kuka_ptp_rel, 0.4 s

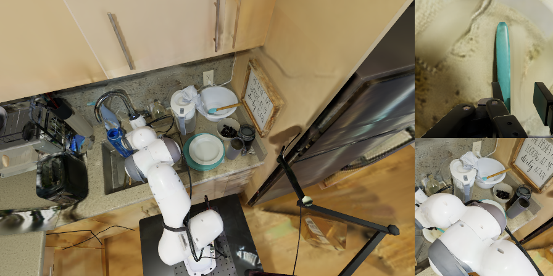R joints 14 55 -1 -86 -2 127 -15, 615 140 70, -23 -10 -97, -49 87 3, 34. Camera -70 -39 1309, 49 -14 -86, -28 -96 0

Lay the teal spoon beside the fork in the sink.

PTP_REL {A1 -0.37, A2 -0.08, A3 0.43, A4 0.00, A5 -0.55, A6 -0.18, A7 0.25}
